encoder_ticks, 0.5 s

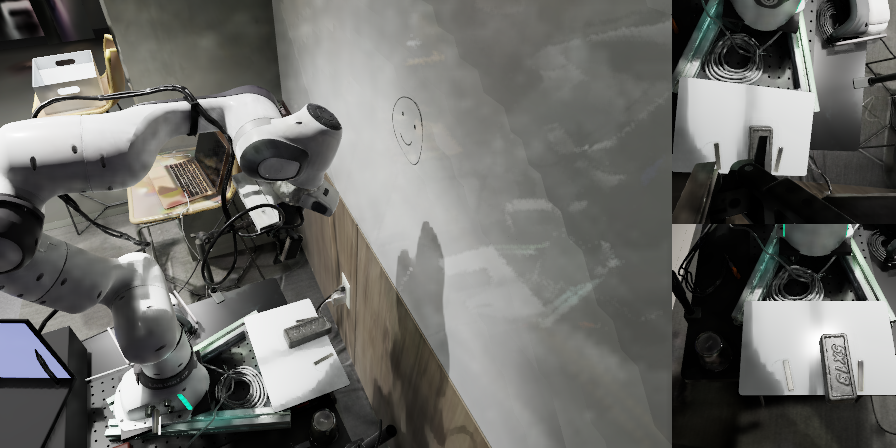R joints 4 -35 -5 -136 7 81 -9, 272 33 422, -34 16 -93, -13 97 22, 89. Camera 153 -658 1107, 28 69 -67, 93 -38 0
2094,1651,1994,502,2124,2973,1942,89

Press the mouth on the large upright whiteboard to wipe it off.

2089,1613,2010,518,2122,3057,1978,34
